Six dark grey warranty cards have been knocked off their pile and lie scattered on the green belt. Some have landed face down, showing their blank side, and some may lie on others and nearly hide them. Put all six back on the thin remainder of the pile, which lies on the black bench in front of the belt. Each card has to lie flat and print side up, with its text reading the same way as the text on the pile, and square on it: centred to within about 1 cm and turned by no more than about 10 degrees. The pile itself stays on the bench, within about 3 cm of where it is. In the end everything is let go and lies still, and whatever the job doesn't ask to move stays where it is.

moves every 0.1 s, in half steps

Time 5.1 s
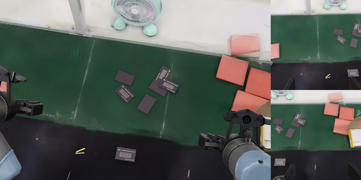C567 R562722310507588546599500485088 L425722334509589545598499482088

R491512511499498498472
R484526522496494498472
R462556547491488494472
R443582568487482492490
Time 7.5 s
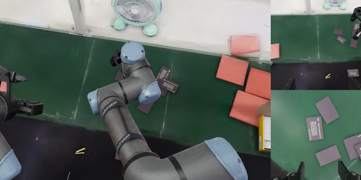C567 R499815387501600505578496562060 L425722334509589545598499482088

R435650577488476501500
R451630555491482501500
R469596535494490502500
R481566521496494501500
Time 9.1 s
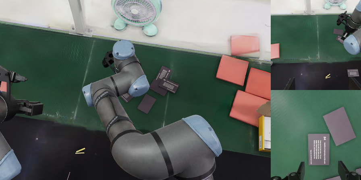C567 R492835396500600499572500569060 L425722334509589545598499482088

R504550495
R504578492
R504590492500500500500
R504596492
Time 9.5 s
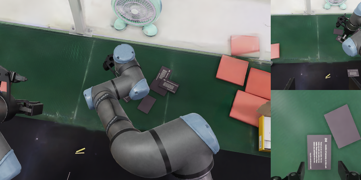C567 R492842396500600500572500569060 L425722334509589545598499482088

R504582492
R504568492
R504548495
R502532496
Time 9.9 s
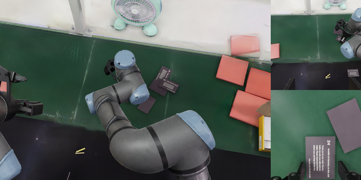C567 R492850395500600500572500569060 L425722334509589545598499482088

R502520496
R502514496
R502510496
R503506498
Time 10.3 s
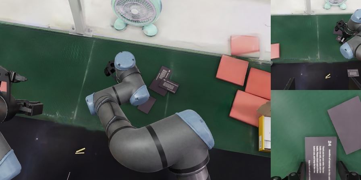C567 R492852395500600500572500569060 L425722334509589545598499482088

R502504499
hold
hold
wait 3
R500498500501500502494
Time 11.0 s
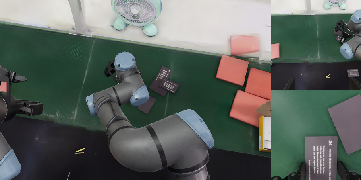C567 R492853395500600500572500569060 L425722334509589545598499482088

R500498500501500502494
R500498500501500502489
R501498502502500499489
R500500500500500500494
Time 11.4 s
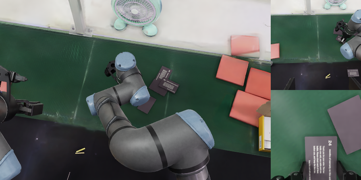C567 R492852395500600500572500569053 L425722334509589545598499482088

R500500500500500500495
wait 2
R499490498
R499480498
R503456480500494500490
R506434464500490500490
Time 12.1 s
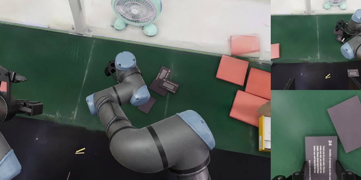C567 R493850394500600500572500570051 L425722334509589545598499482088

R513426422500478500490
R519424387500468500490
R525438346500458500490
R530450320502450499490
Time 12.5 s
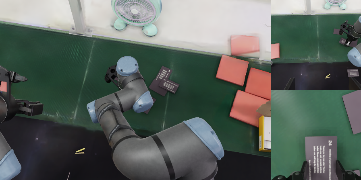C567 R494842385500600500565500576051 L425722334509589545598499482088

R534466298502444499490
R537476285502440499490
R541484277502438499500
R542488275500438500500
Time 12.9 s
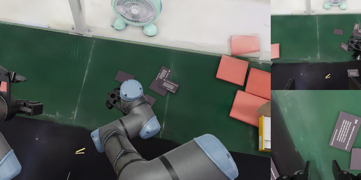C567 R499838357500600500543500590041 L425722334509589545598499482088

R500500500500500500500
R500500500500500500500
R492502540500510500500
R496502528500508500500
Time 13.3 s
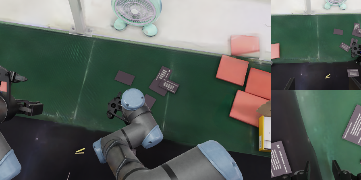C567 R500838352500600500538500592041 L425722334509589545598499482088

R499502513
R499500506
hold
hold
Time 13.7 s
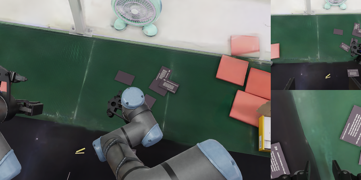C567 R500838353500600500540500592041 L425722334509589545598499482088

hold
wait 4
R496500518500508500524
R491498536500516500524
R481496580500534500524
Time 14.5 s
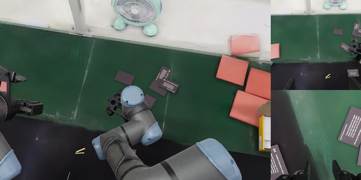C567 R499838355500600500543500590048 L425722334509589545598499482088

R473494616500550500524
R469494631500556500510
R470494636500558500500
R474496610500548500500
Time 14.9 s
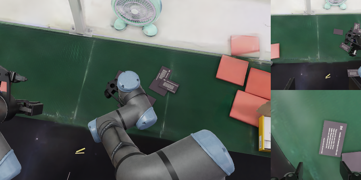C567 R496837370500600500561500579065 L425722334509589545598499482088

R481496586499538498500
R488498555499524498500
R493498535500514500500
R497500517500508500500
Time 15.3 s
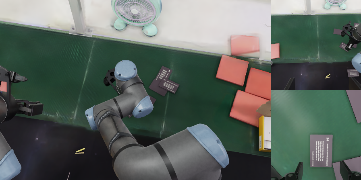C567 R494837378500600500570500571066 L425722334509589545598499482088

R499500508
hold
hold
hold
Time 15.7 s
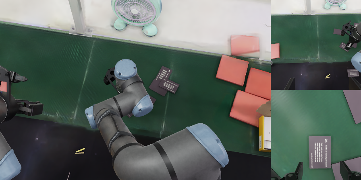C567 R494837379500600500571500570066 L425722334509589545598499482088

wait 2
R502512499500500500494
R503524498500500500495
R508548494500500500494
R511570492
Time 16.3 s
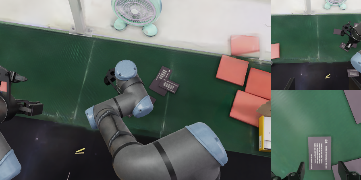C567 R494839379500600500571500570060 L425722334509589545598499482088

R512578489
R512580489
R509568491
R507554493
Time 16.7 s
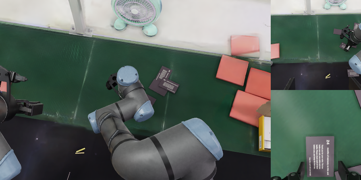C567 R495848378500600500572500570060 L425722334509589545598499482088

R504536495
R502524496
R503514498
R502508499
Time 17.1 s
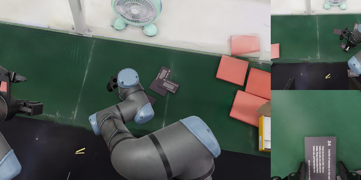C567 R496852378500600500572500570060 L425722334509589545598499482088

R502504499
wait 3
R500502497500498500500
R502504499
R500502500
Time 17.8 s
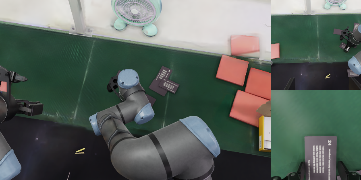C567 R496852377500600500571500570060 L425722334509589545598499482088

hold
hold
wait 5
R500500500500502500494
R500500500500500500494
